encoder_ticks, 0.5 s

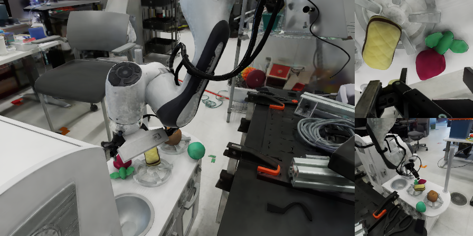R joints -5 77 13 -76 -75 154 91, 692 65 91, 29 -23 -93, 45 89 -8, 78. Camera 291 522 598, 36 -76 -54, -90 -43 0
1994,2928,2192,1184,1199,3799,3078,78

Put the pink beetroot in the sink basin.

2004,2961,2195,1244,1221,3778,3047,79
